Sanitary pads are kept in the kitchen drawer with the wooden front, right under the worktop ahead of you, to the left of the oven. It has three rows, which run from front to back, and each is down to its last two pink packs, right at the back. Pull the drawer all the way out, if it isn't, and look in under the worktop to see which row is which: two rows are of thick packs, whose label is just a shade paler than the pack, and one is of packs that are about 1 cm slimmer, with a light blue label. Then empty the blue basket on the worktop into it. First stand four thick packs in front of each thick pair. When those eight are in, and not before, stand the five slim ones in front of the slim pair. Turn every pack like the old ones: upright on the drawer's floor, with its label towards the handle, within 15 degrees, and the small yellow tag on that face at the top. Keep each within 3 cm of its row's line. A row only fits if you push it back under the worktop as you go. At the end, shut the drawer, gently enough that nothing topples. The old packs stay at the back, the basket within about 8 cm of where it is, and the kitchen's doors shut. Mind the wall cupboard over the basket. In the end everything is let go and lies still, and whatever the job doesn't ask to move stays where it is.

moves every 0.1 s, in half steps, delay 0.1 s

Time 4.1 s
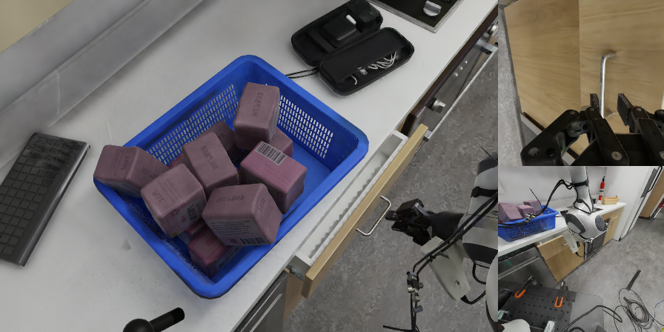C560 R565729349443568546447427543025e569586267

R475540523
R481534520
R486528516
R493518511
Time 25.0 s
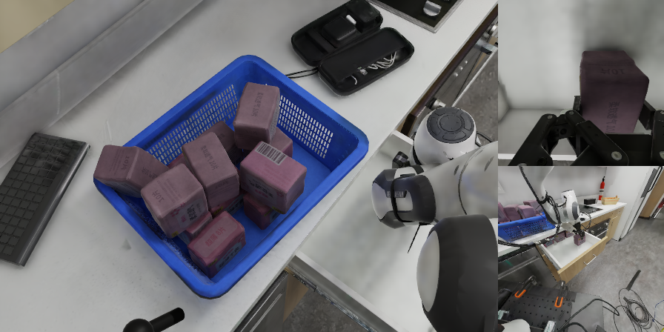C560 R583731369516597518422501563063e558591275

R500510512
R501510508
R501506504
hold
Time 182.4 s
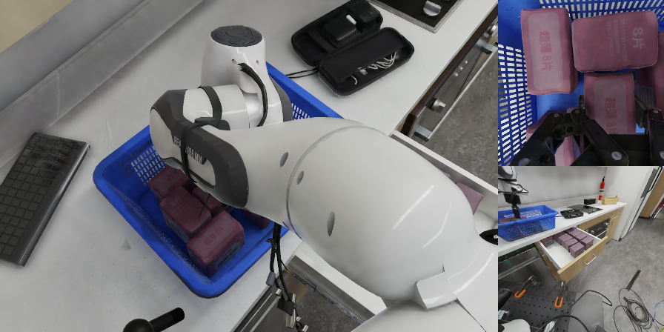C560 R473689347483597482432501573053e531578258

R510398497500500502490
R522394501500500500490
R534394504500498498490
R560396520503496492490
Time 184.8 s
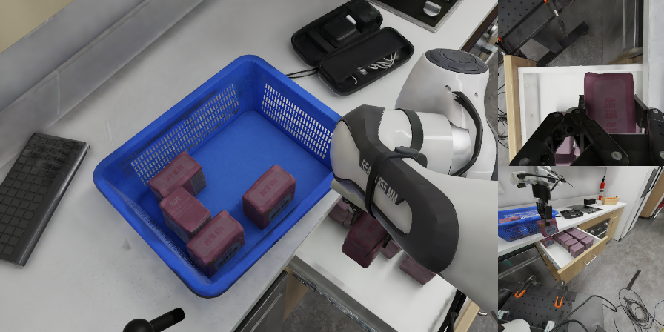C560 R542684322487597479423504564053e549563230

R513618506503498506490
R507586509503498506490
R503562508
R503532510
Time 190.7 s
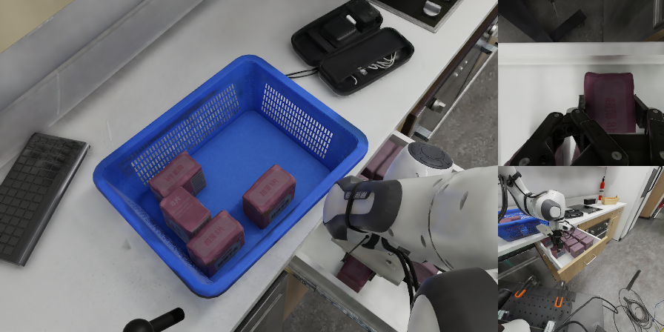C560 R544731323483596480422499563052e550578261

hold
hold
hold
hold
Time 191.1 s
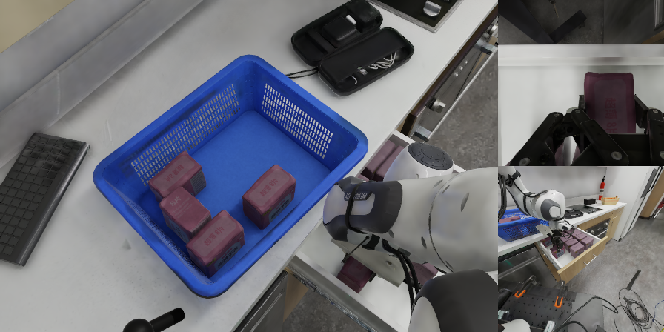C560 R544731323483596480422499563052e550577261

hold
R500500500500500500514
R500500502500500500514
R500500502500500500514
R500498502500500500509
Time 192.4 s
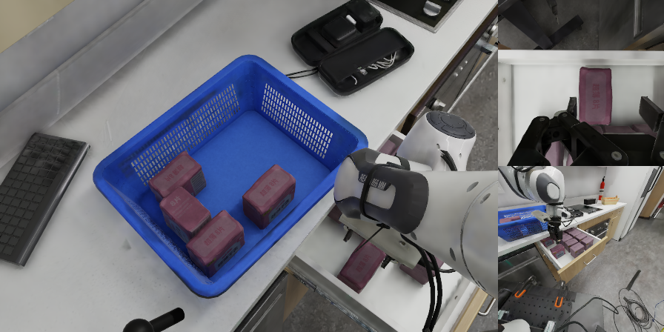C560 R545713325481596481422497562075e551570249

R473320509499506494500
R460328513499506492500
R444356527499506490500
R429382539498506488500
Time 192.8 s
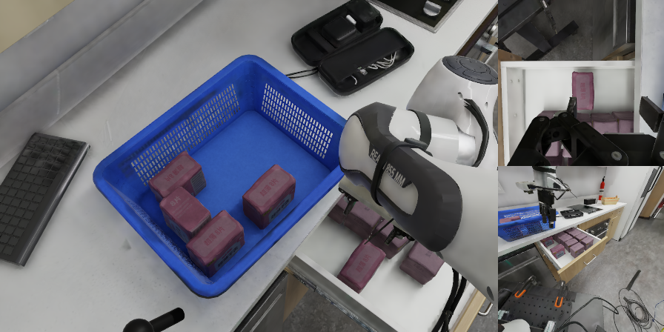C560 R540682327480597483423495563075e550564232

R406422561496504483500
R387452579494504481500
R371488595495504479500
R364516606493504477500
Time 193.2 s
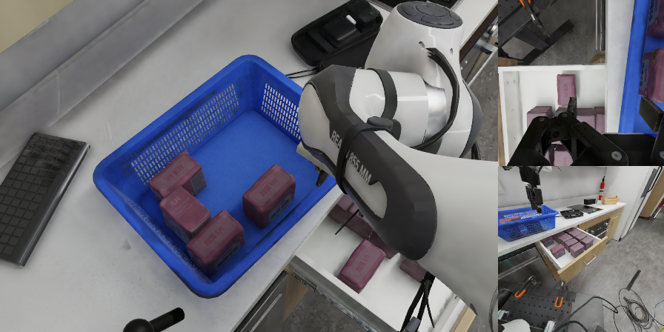C560 R526667333486598486423498564075e547564230

R374544603493504479500
R387562599493504479500
R417576580492506483500
R439582565494506485500
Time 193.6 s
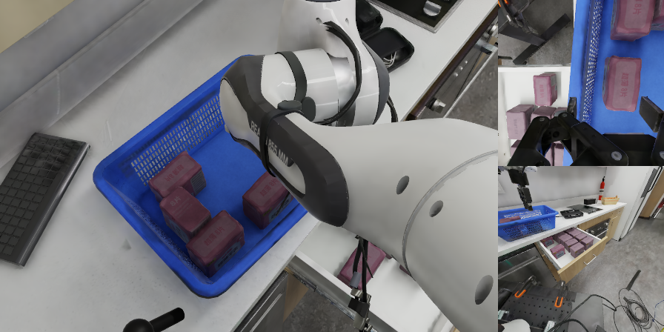C560 R506670344494599486423505563075e543568243

R468576546496506487500
R484566534497506492500
R493546527499504494500
R495530526501504494500
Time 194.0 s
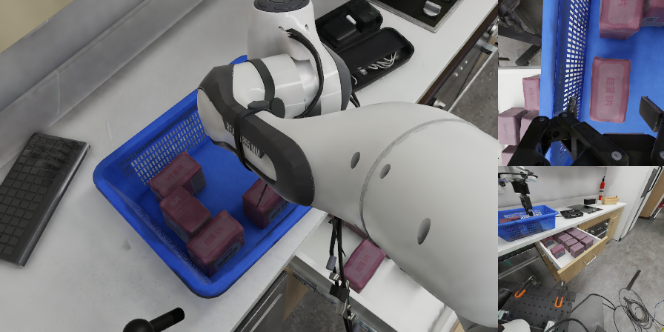C560 R501679348498598482423510563075e540573252

R495520526503504494500
R495516526503504494500
R493516523503504494500
R493518521503504494500
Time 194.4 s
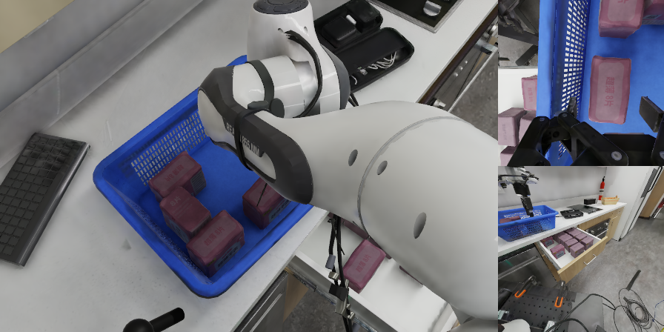C560 R501680348498598482423510564075e540573254

R494518519
R494516515
R499510510
R501502506
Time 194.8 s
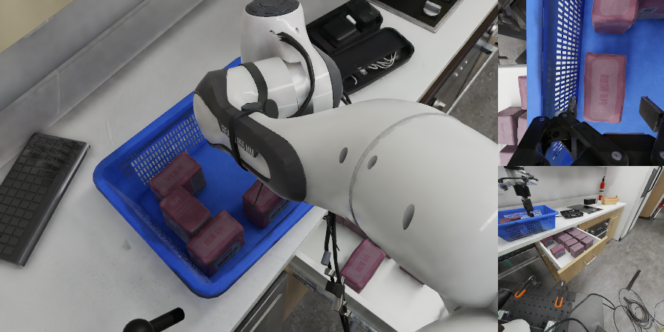C560 R500683350500599483425511565075e539575256

R504496502
R504494499
R502496496
R503496494
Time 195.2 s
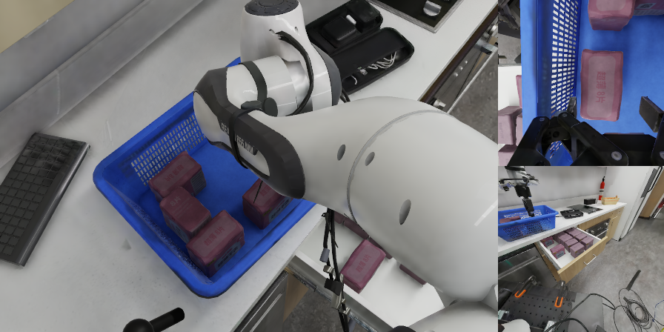C560 R500683351500599483425511565075e539575257

R503498494
R503498494
R503496494
R503496494
R501496494
R501496494
R501498494
R503498492
R503500492
R503500492
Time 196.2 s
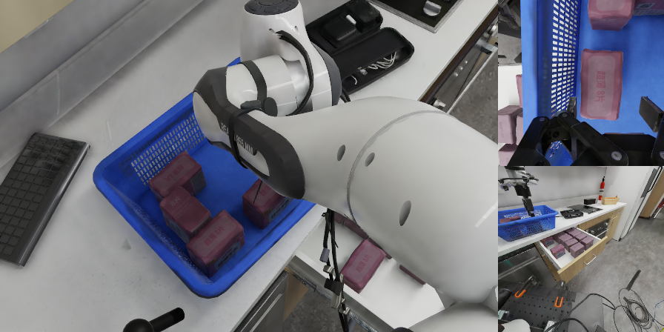C560 R500682351500599484425511565075e539575256

R501500494
hold
hold
hold
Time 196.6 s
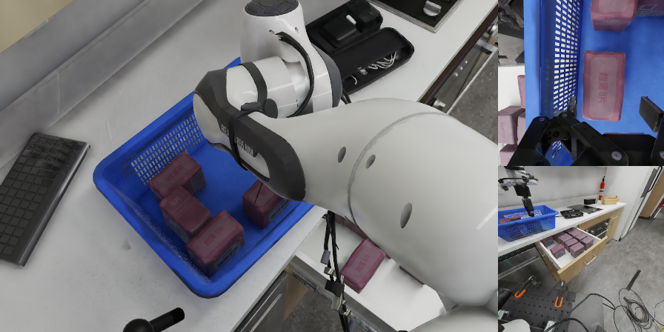C560 R501682351500599483425511565075e539575256

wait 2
R498508500
R498516498500502502500
R496526498
R496534498
R496540501
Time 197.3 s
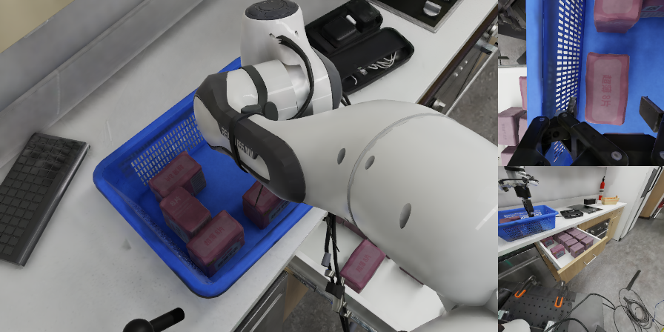C560 R501684349501598482425512565075e539575256

R495546505
R495548507
R495548509
R494540513
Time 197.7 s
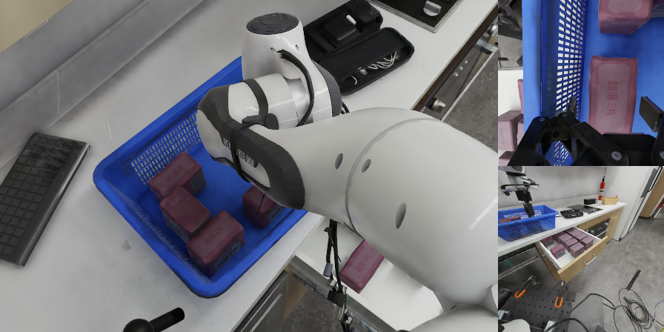C560 R501689348501598482425512565075e539575256

R494530515
R494520517
R494514517
R494512517504502502460
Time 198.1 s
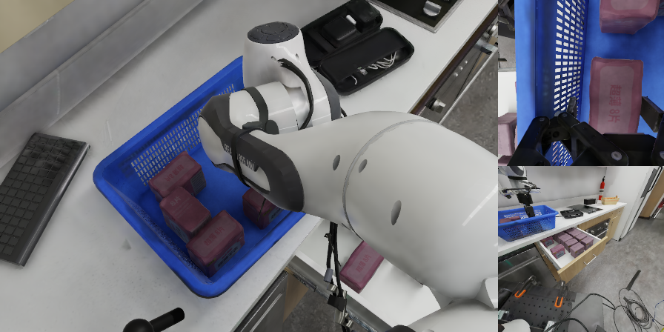C560 R501691347500598482425512565075e539575257

R496510514502502502460
R497508510500502502460
R497504508500502500460
R497480506500502500460
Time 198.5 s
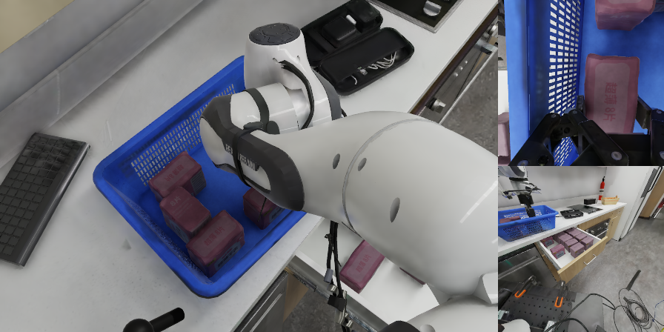C560 R501692349500599483425511565057e539576257

R496458503500502500460
R498412502500500500460
R501370496498500500460
R512332483496500501490
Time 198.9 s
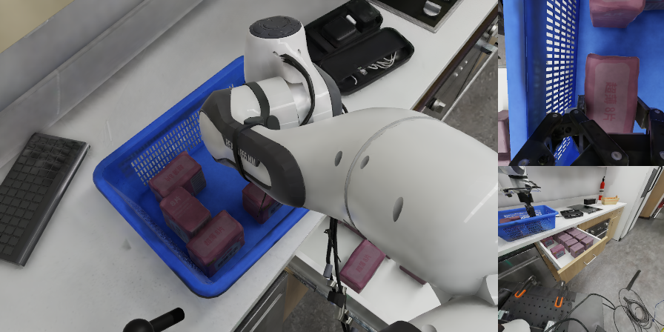C560 R501688351499599485425509566055e539575257

R523310475
R545326459496502503490
R563350447497500506490
R594396427495498507490
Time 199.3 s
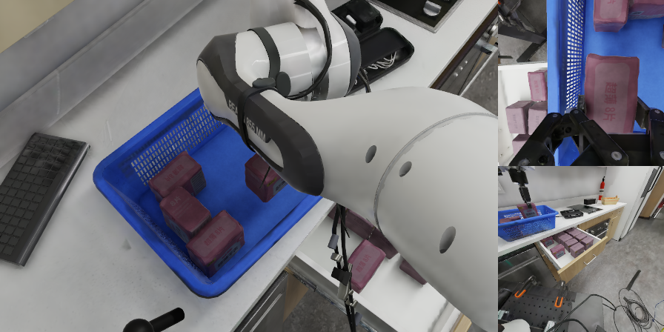C560 R504665351498599485427509567055e542571249

R618430412495496507490
R641472393495494505490
R652500380496492503490
R649532374498490500490
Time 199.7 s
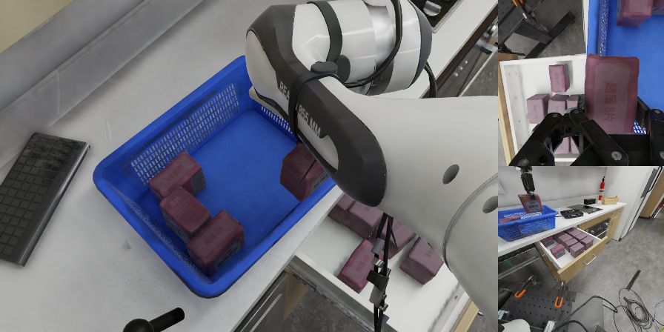C560 R522656344496599485426507567055e546566239

R641552377500490500490
R625582387502490498490
R616602396502490498490
R605620406502490496490
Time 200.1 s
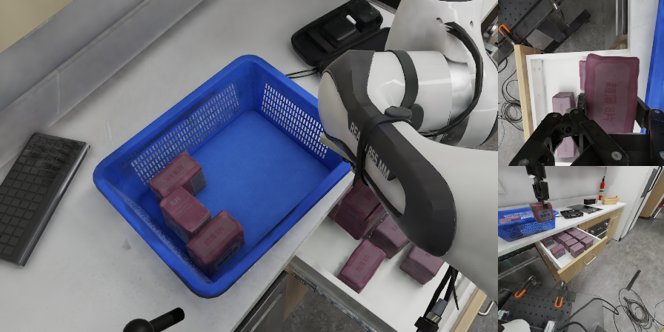C560 R543665330496598482425509565055e548563228

R597632416503490494490
R586634426503490494490
R575632435502490496490
R559616451502492496490
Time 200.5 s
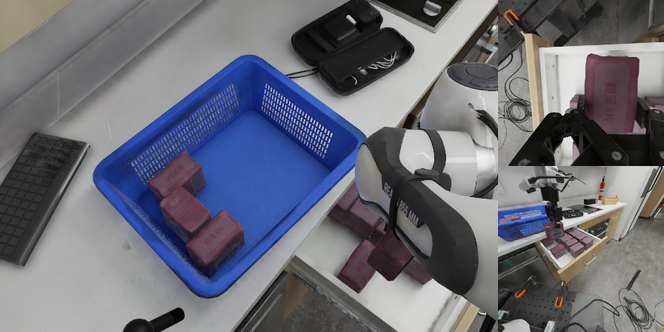C560 R558686320498598483424510564055e550563227

R547604464500492498490
R531578478500492498490
R520558488500492498490
R511530495502494498490
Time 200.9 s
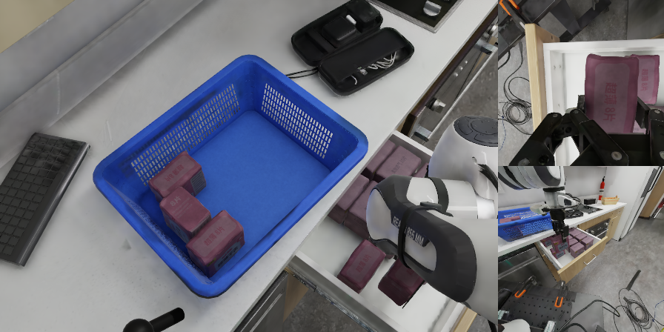C560 R564702314499598482423510563055e552564232

R508510497502494498490
R508498497502494498490
R508492497
R509492495
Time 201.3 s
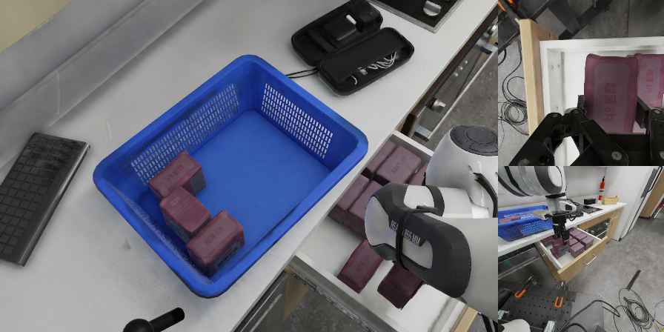C560 R564706314499599483423510563055e552565235

R509492495
R507492495
R505492495
R501492496
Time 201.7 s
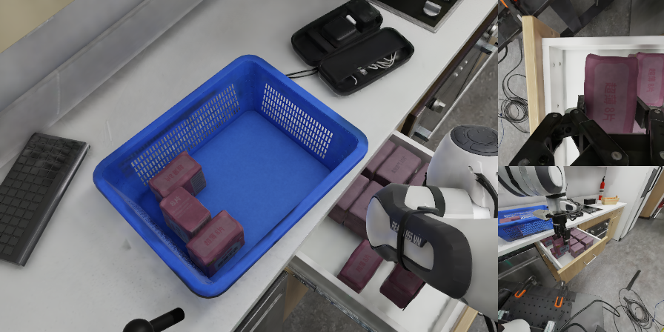C560 R565706314500599483422511561055e553565235

R499492496
R499494496
R498496498
hold
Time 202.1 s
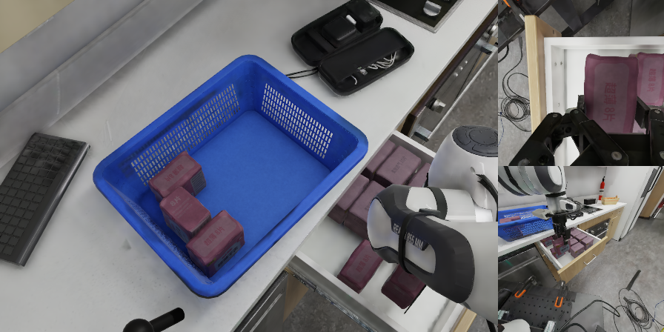C560 R565705314500599484421510561055e552564234

hold
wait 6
R500516498
R501530496502502502490
R501554494
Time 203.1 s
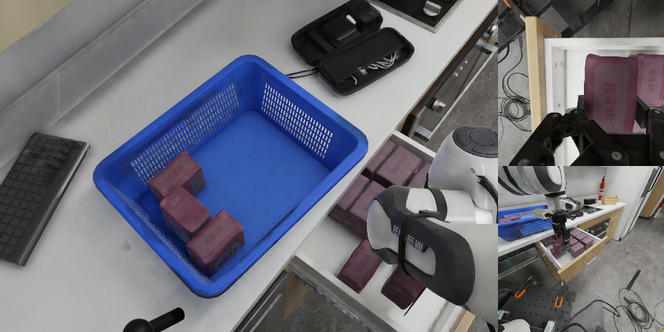C560 R565705314500599484421510561055e552564233

R501576496
R500594498
R500604502
R499604506
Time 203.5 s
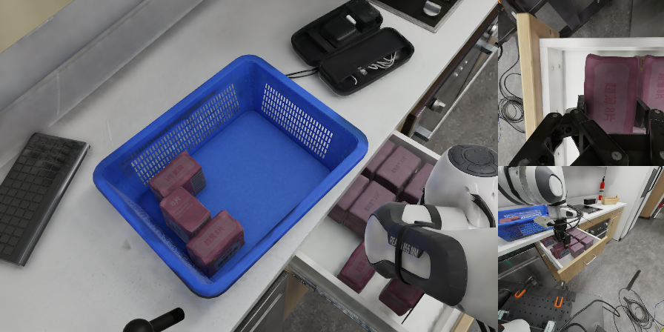C560 R565713312500599485422509561055e553566239

R501602506
R492588515
R485576524
R469550540
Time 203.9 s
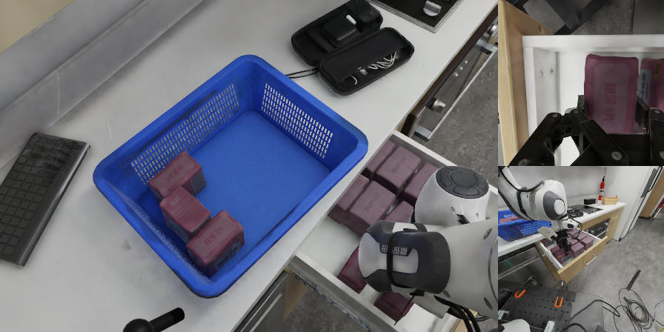C560 R565726311500599485421509561055e555570249

R455532553
R440518563
R433512566
R432512562
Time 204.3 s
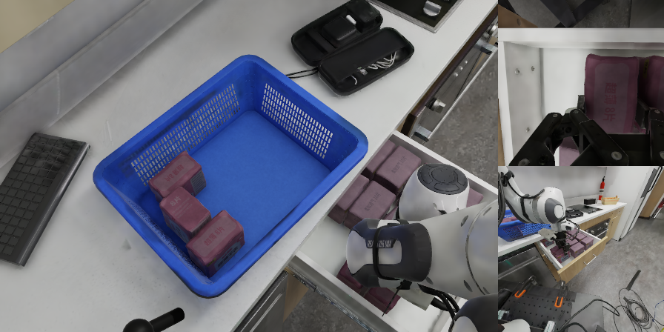C560 R561730316500599485421509560055e554573254

R436512556498506502490
R446514546496506501490
R455512537494506501490
R469512522492506501490
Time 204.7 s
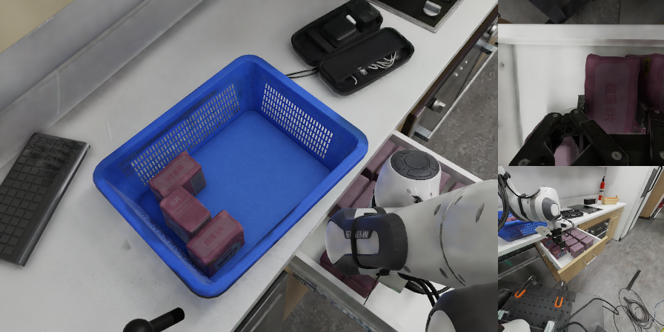C560 R551730324500599488420507560055e552575258

R480512514492506501490
R487510506494506501490
R489510505494506499490
R490508503494506499490
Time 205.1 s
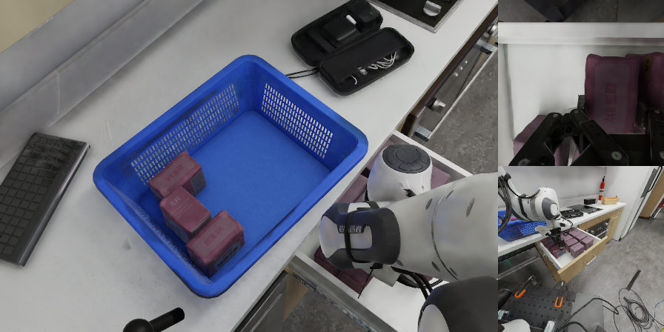C560 R549731326500599488421507560055e551576259

R490508503494506501490
R492508503494504501490
R496506503
R500504502
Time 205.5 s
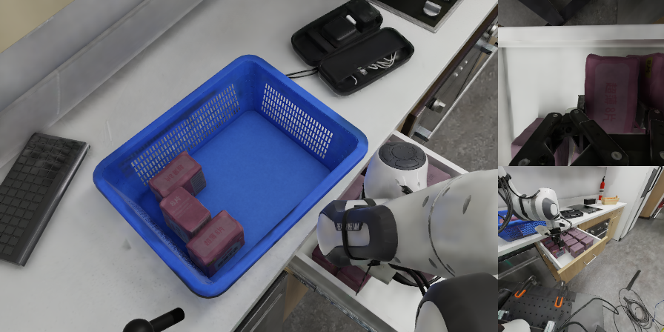C560 R548731326499599485422509562055e551577260

hold
hold
hold
hold
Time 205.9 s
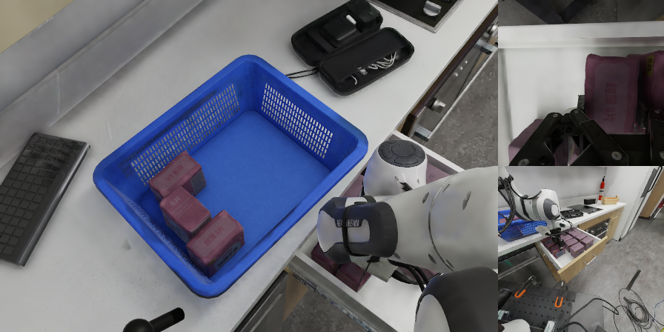C560 R548732327499599484422509562055e551578261

hold
hold
hold
R500498498500498500514
R500498498500498500512
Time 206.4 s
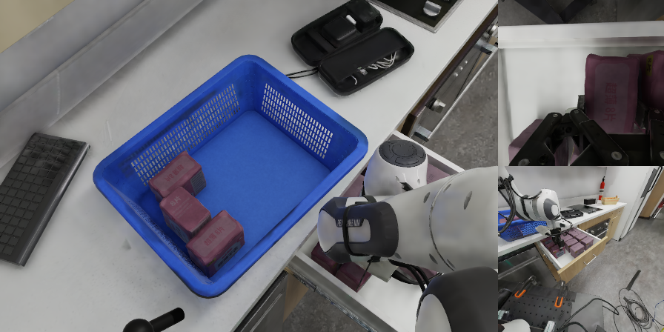C560 R548732327499599484422509562055e552578261

R500496498500500500512
R500496498502500500507
R500476500
R500458502
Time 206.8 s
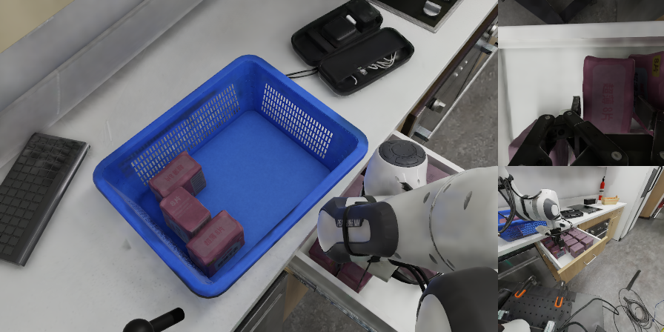C560 R548732327499599484422509562066e552577261

R498426504502496500500
R498400504
R496364498504482501508
R497340492506470501508
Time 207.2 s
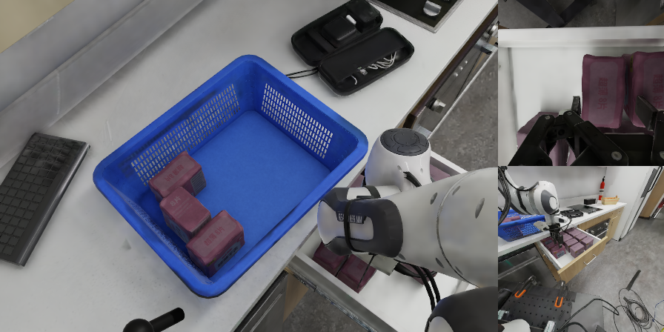C560 R547723328499599485421509561067e551574255

R495328475508448503507
R495326461511432505500
R484336452513412508500
R472348448515400512500
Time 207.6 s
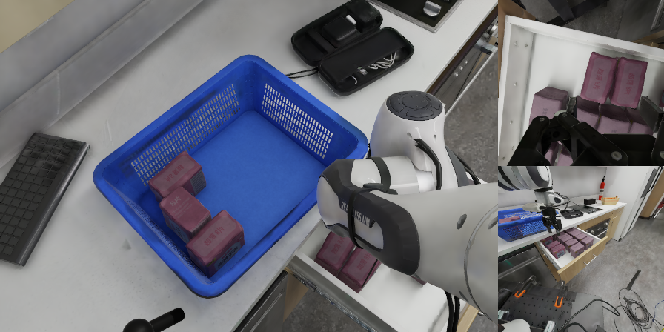C560 R547699328502599488408507538075e549566238

R448370461516388514500
R426386477516380514500
R397414505518378516500
R375436529516376516500
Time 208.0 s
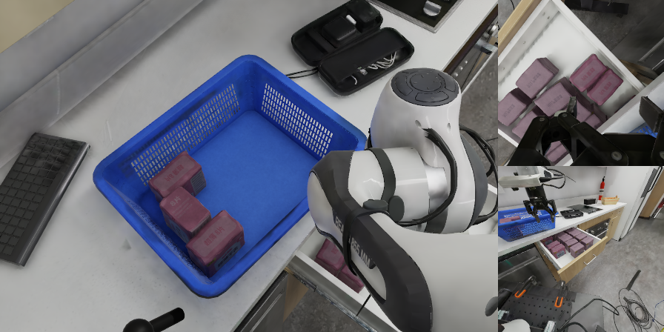C560 R540678325502600496401501483075e547562220

R360458553514380518500
R354472574514384520500
R349488592511390522500
R348502606509394521500
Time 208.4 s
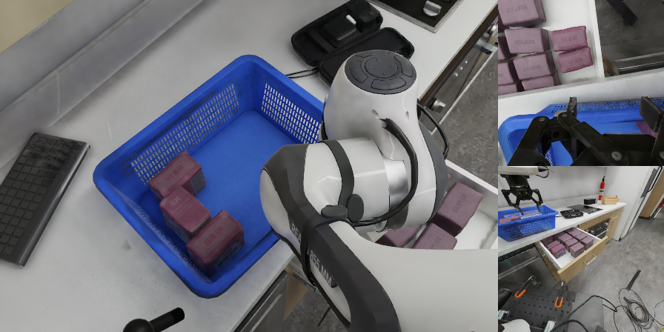C560 R521669329495600503430498429075e546562218

R345514611507398521500
R340524615505398521500
R337530608503398521500
R336534600499398520500
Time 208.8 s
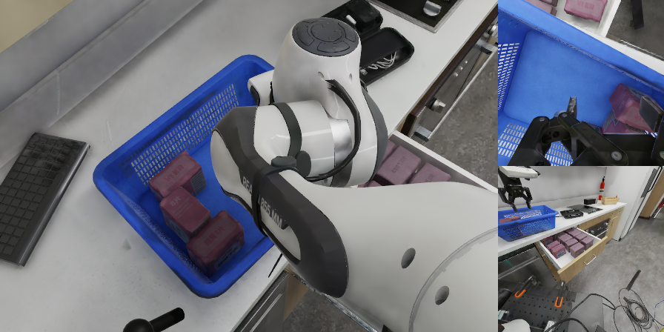C560 R500669341486599502476498403075e543564232

R338536588498398518500
R340540583498398518500
R350544572498404516500
R361548565498408514500
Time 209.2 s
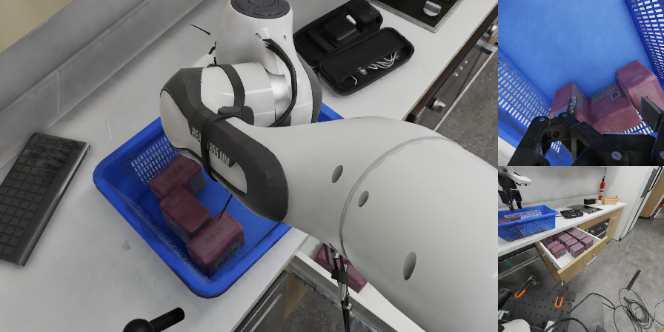C560 R478672350481598492528498404075e538572250

R382550556499422510500
R399552548499432508500
R427552539499452506500
R446550531499468506500
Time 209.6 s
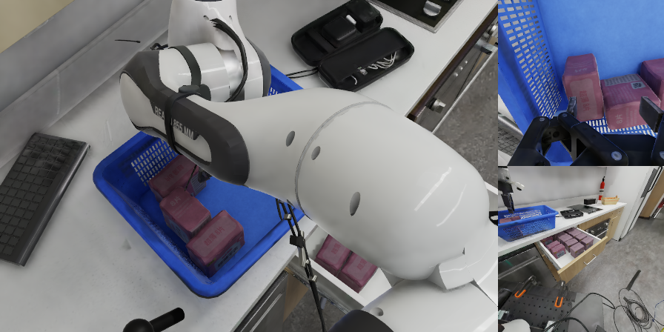C560 R462677354482597484563499422075e533582264

R464540526499482504500
R477528519500490502500
R484518516500494502500
R486514512
